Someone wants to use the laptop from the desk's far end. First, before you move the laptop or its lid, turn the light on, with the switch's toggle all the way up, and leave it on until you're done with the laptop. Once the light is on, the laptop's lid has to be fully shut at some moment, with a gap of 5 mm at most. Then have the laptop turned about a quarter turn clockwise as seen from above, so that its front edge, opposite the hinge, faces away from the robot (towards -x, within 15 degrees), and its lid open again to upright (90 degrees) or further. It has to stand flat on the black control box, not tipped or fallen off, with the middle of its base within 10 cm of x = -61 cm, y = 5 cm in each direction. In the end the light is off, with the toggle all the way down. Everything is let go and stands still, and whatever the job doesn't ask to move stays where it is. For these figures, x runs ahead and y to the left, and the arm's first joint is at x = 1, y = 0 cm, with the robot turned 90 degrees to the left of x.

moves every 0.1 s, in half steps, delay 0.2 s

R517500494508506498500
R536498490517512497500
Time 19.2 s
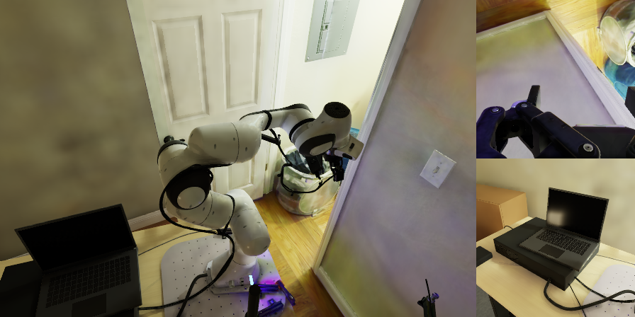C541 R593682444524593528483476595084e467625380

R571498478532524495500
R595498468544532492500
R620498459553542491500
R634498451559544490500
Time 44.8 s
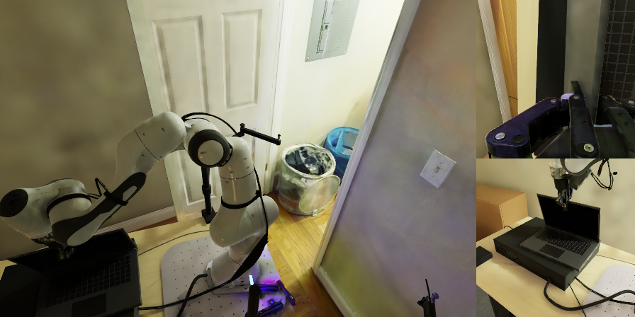C541 R365709376490596526533528410007e478619407

R493482497
R493482497
R494484499
R494482499
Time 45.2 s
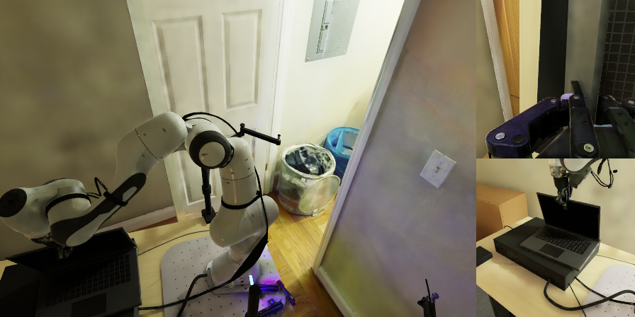C541 R365707375490596527534529411007e479619406

R496482500
R497480499
R497480499
R498486501
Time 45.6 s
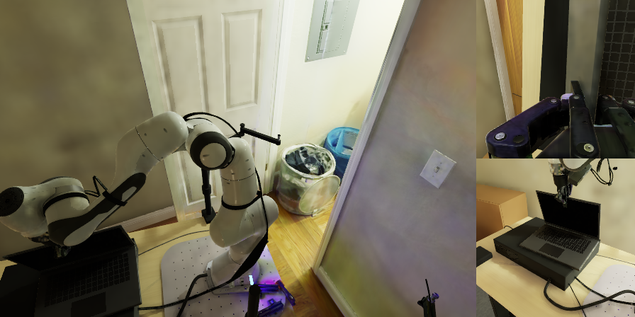C541 R365704375489595528534530411007e480618405

R498492501
hold
hold
R498502504
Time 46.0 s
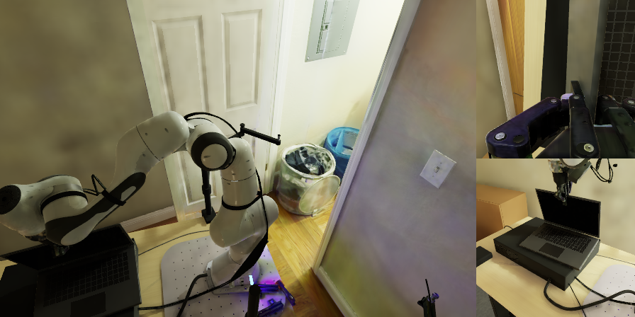C541 R365702375489595529534531411007e480618404

R498502504
R498502504
R498502504
R498504501
R500504500
R499506498
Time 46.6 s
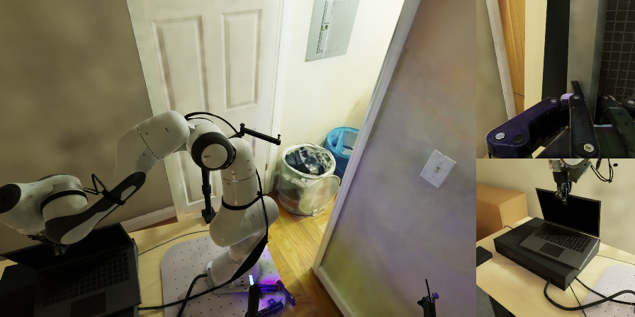C541 R365701375489595529534531411007e480618404

R499506498
R501506497
R501504497
R500504496
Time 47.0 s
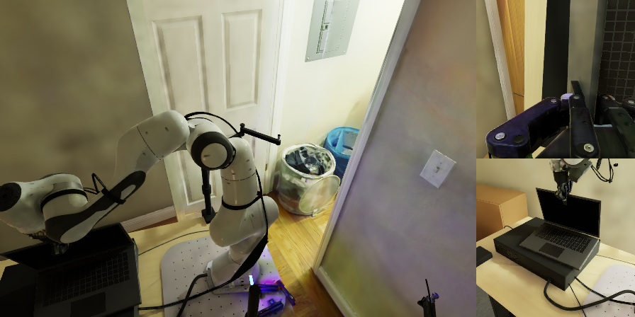C541 R365701376489595528534530411007e480618404

R501504494
R501504494
R486500516498510501494
R471496534497522499494
R458494558494538499494
R449492578493548500494
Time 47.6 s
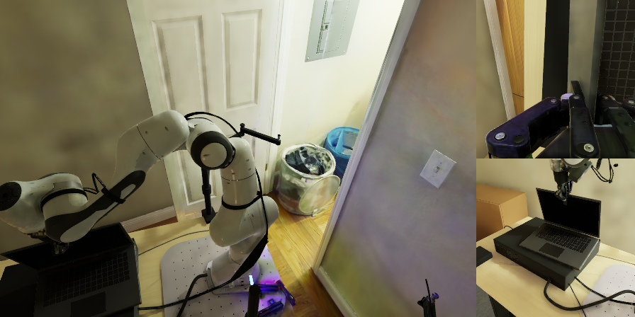C541 R364702376490596528532529410007e479618405

R452490590496558500493
R460488595498564501493
R474484584501566502492
R487482571502568503492
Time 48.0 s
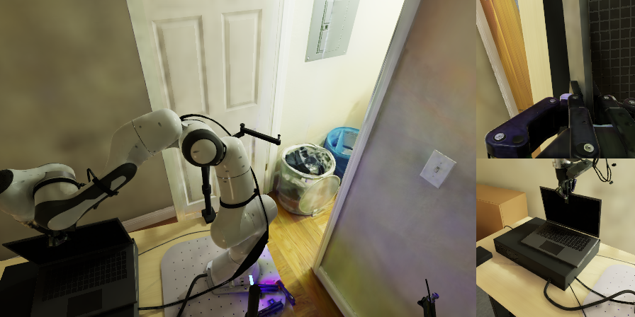C541 R361702382497597523517524404009e474622410

R502482557502566503491
R514482545502566503490
R523484533502566503490
R531486523500566504490
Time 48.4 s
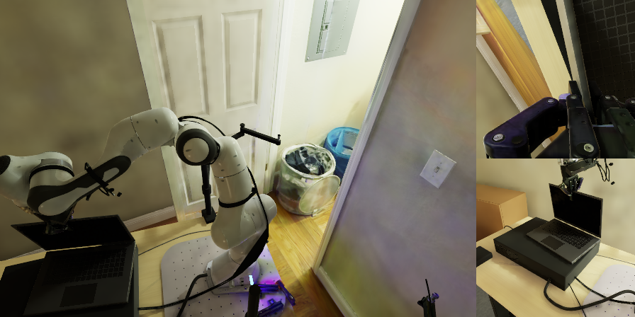C541 R359702392505598521486521403012e470625413

R538484516500564504490
R546484514503564505490
R553484510503562505490
R559486508505560504490
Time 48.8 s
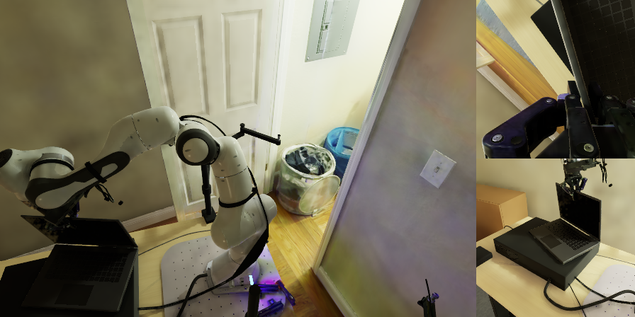C541 R362701393510598515461518410014e471624413

R562490502505558504490
R562494497506558506490
R561498496506556506490
R561500496506554506490
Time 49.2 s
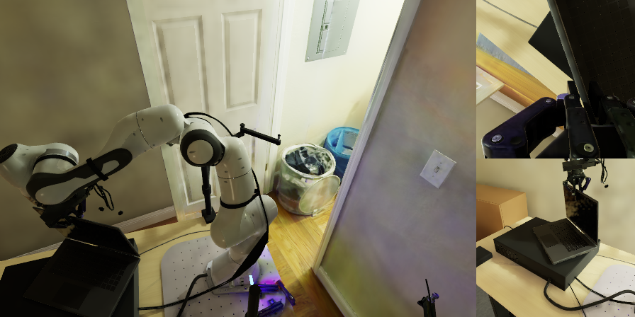C541 R368699392514598511441517421015e475621410

R557502493506554506490
R553504491506554506490
R549504489504552507490
R545506486505552509490
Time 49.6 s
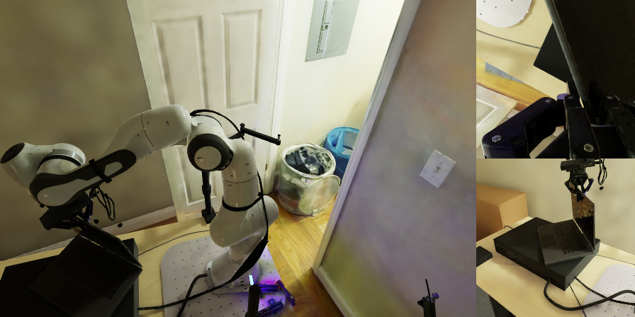C541 R375698388516598507426517435015e482617404

R543506486505552509490
R538506486505552509490
R534504486504552510490
R528504485504552510490
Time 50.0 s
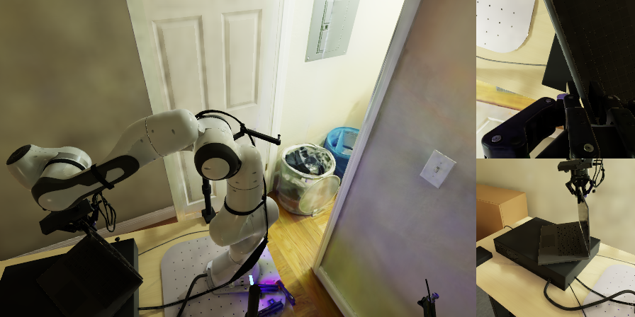C541 R382698384517598505415517450015e488615395

R523504484503552512490
R521502485503550512490
R515502486503548512490e548502433
R512500488503546512490e543502441
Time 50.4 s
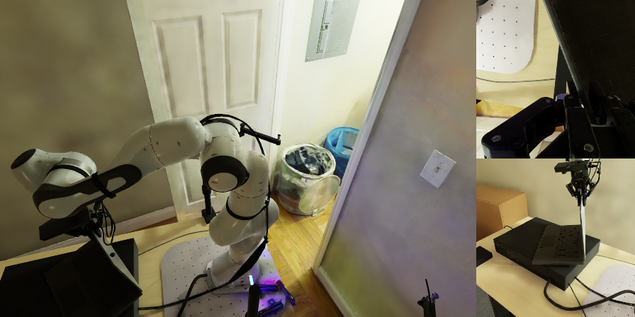C541 R387698379518598503409518463015e493614387

R507498489501546513490
R503498486499546514490
R501496486499546514490
R499496487499544514490
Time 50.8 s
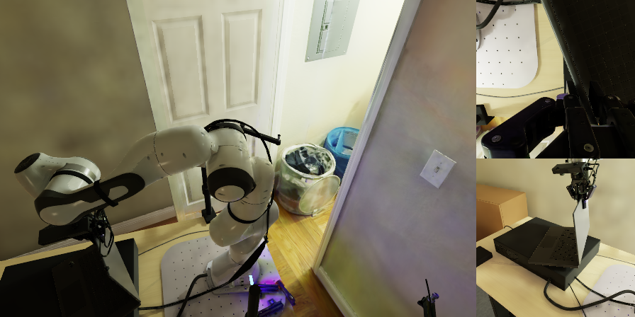C541 R391699374518598502404518479016e497614379

R493494497499536514490
R487494506501528513490
R482494513499522514490
R481494514498520513490
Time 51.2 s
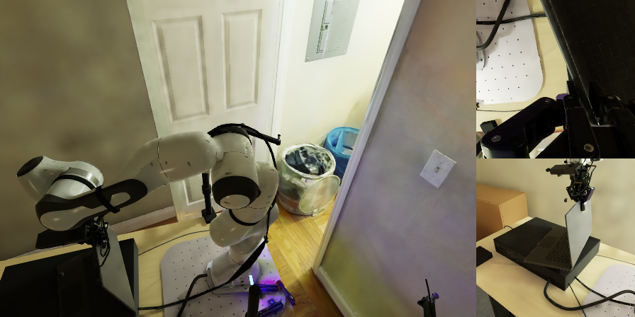C541 R394699370518598500402517490016e500614375

R480494517498520513490
R480494517498520513490
R481494519500516512490
R486494523501510509490
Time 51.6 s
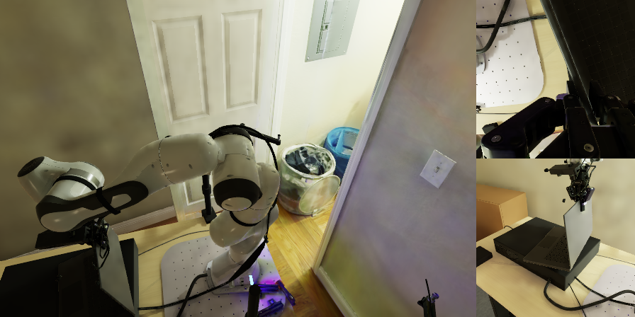C541 R394699369516599499402516494016e501615374

R491496524501508506490
R492496521502506503490
R494498518
R497500511
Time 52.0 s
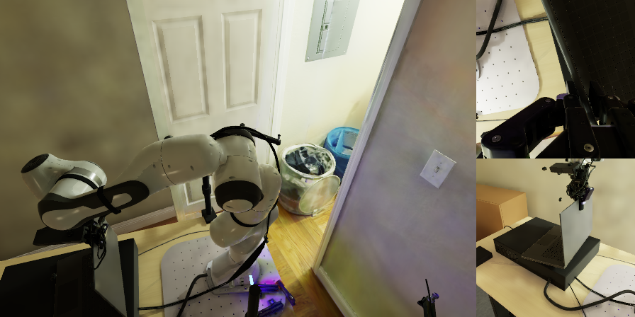C541 R392698370513599498401513498016e502615373

R500500507
R501500506
R501500506
R501500506
R501500506
R501500506
R501500506
R501500506
R501500506
R501500506
R501508506
R501516506
R501522506
R501530506
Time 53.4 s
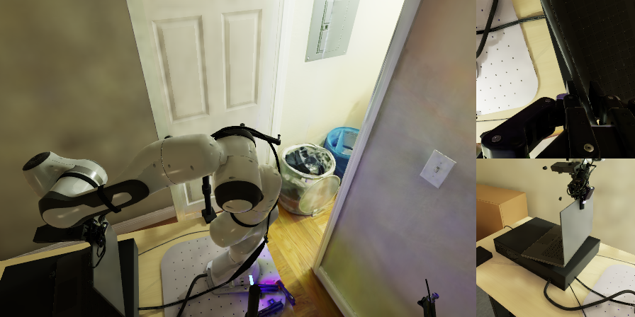C541 R391698371512599498401512500016e502615373

R500534504
R502538503
R502540503
R499540503
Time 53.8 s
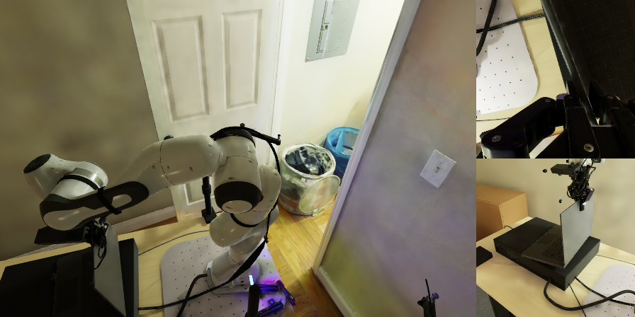C541 R391700371512599499401512500016e502615373

R499532503500500500535
R498526501498500501535
R500518500497500499534
R514524480491494494525
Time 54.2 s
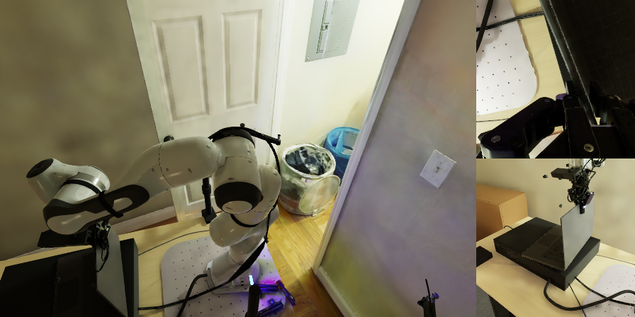C541 R391703373510599501401510501021e502615372

R521530469490492492516
R525534464489490490507
R523534465489490490500
R521530469490492492500
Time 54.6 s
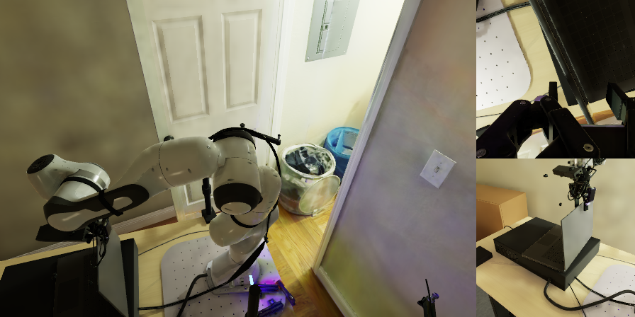C541 R389701376508600503400508504051e502615372

R514520477491494494500
R506510487491496496500
R501502494494498499500
hold
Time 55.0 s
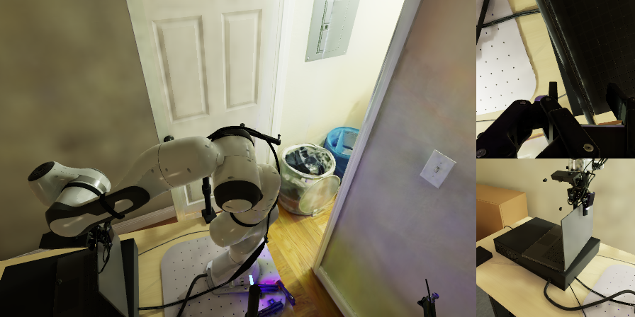C541 R391705372512599500401512501051e502615373

R499496503
R521476504502488492500
R544458503506478482500
R562456516508466474500
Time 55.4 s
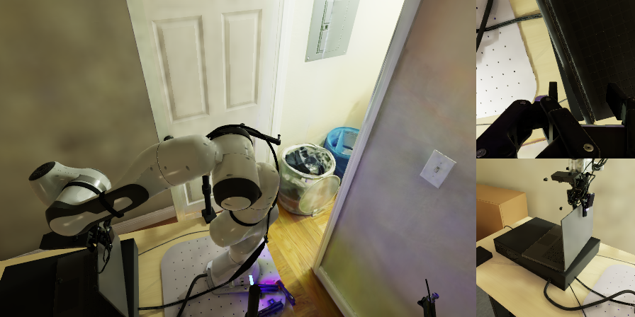C541 R392706372513599498401513499051e501614374

R565458530512458469500
R570470546514452466500
R575480553515448460500
R568488550514456466500
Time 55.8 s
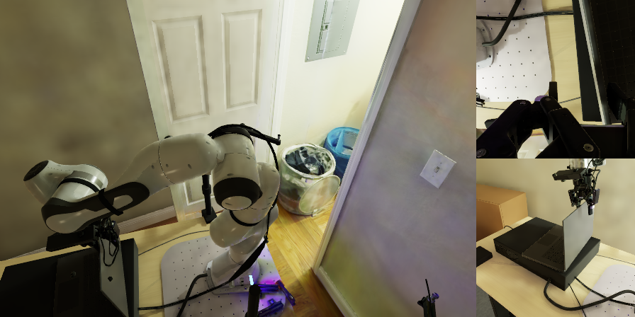C541 R400702373524597502405524483051e501614375

R560494545511466472500
R544490534508480483500
R533484527509488488500
R518456522509494492500
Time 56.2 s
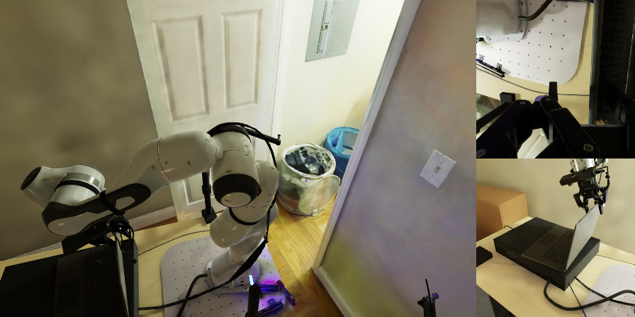C541 R409701378537592511415538465051e500614376

R508430516511496495500e503502486
R484392524511498498533e487500506
R462366530510498501533
R444366543510500501530
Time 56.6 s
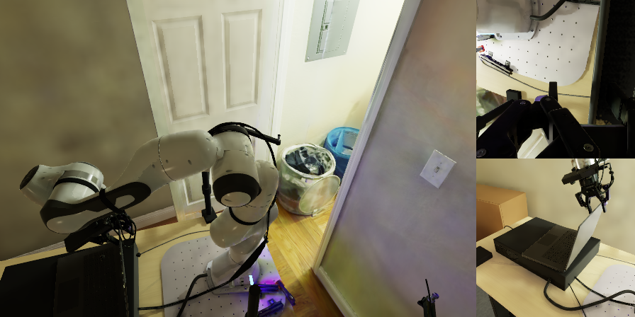C541 R411698378540591512417542462053e500614377

R436378549506500499521
R449418539502502499512
R462452526
R477476516
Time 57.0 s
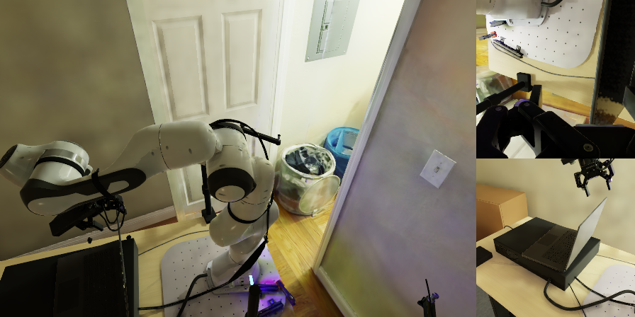C541 R407682382539590518418543462081e497614380

R487484510504504500500
R494486506507504500500
R496484505510504501500
R498486504508504502500
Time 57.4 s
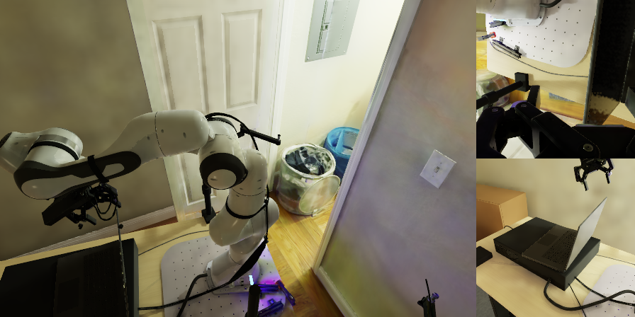C541 R402678385540591513418542460084e491614389

R499492506
R499498506
R500502507
R500502504
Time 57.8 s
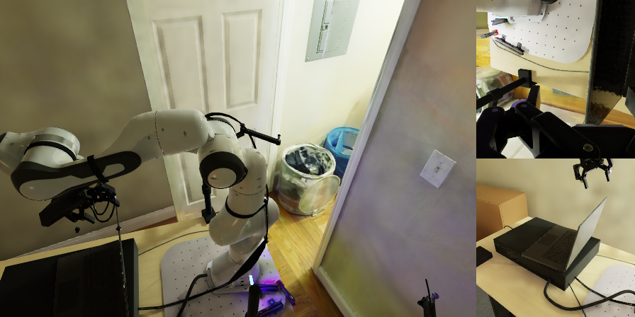C541 R402676385539590516417543463084e491614389

hold
hold
hold
hold
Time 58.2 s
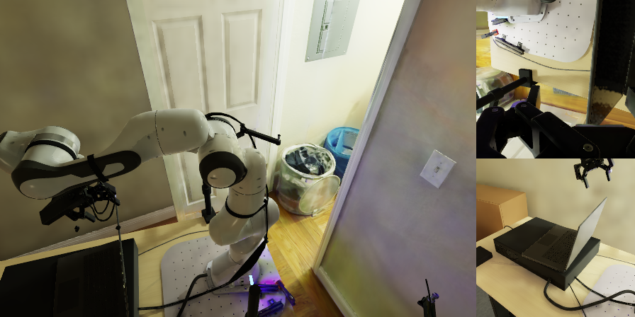C541 R402676386540590516417543464084e491614390

R496504524493504500500
R492506547485510502500
R483506599471522511500
R477506638459532518500
R474498692453542534500
R479492726451548546500
R498480745458550558500
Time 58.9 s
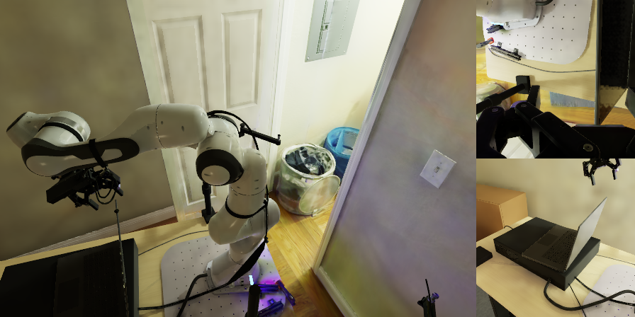C541 R400676400538593501412536469084e491614393

R513468750470550565500
R535456746483550569500
R549448737493550570500
R572440728505550570500
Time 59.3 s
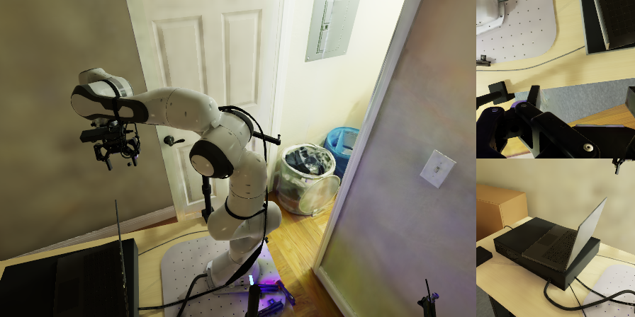C541 R399673439510595471401507490084e494613398

R587436723513550567500
R611434716521550562500
R628432710527552559500
R651432696531552554500
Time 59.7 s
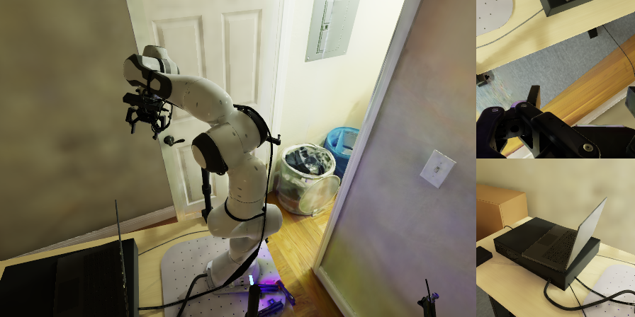C541 R410664476472592472404475515084e499613399

R666432687534552552500
R684434671537554545500e512498455
R699434660539554541500e508498460
R713438641541556536500
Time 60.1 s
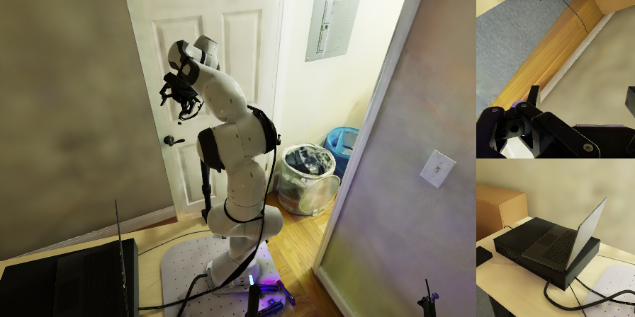C541 R432655507444583494421449534084e503612397

R725440627541556533500
R739446607540558527500
R748448592541560524500
R757454568540560520500
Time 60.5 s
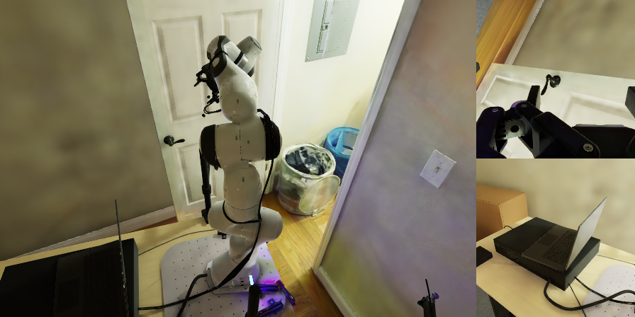C541 R464646531433570524442430542084e505612396

R763456550538560516500
R768464528536562513500
R772468512535562511500
R774476487533564508500
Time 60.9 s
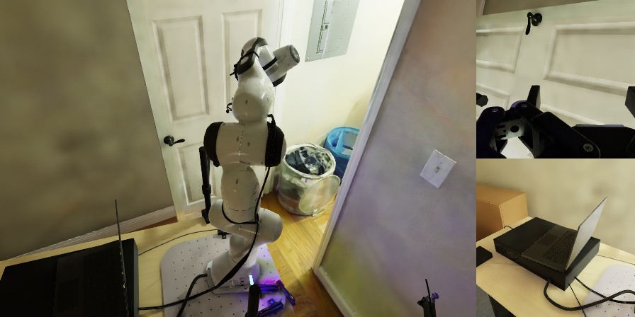C541 R502640543438557554462418543084e508612394

R774482468532564506500
R772490446531564505500
R769494429527564502500
R764504406524566501500
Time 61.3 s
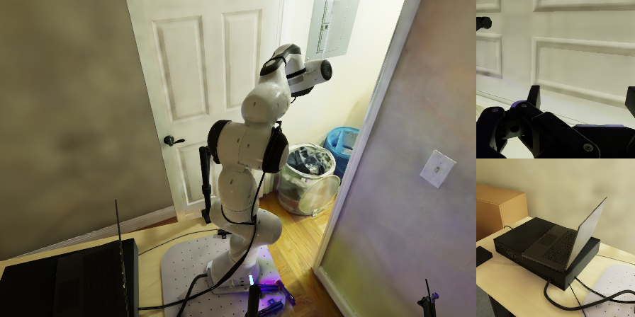C541 R542637545457546578478411540084e510612392

R758510389523566500500
R748518369521566499500
R740524353518566498500e486502473
R726532333513566499500e483502473
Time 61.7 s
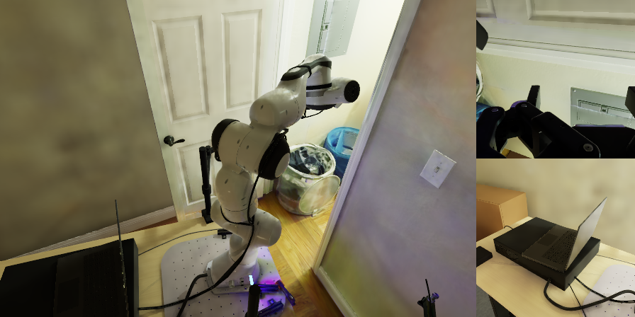C541 R582638534483536592491407535084e511612390

R718538320511568498500
R703546303509568499500
R688552291506568499500
R670562276504566500500
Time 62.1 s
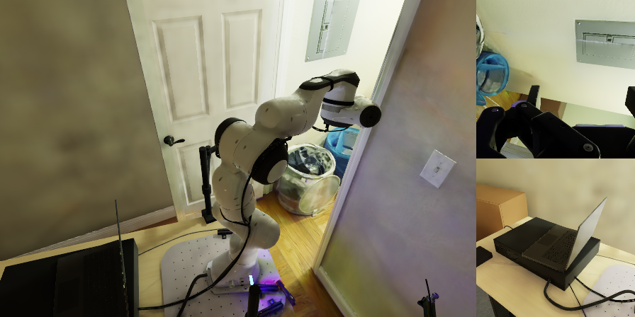C541 R617642513514531594501405531084e511612388

R655566267503566501500
R633574254499566503500
R617580248498566504500
R592582249497564507500
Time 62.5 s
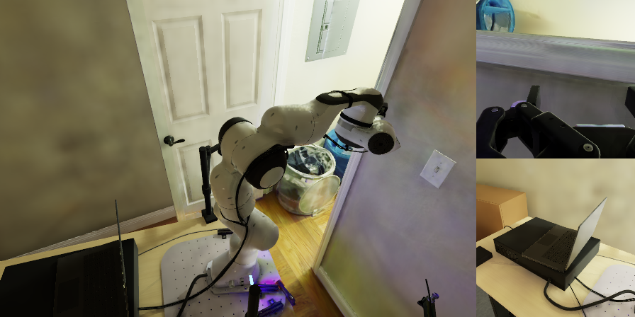C541 R644651483543530585511405528084e511612387

R574584253497562507500
R548578280497554507500
R529572306495546508500
R514558351496536505500
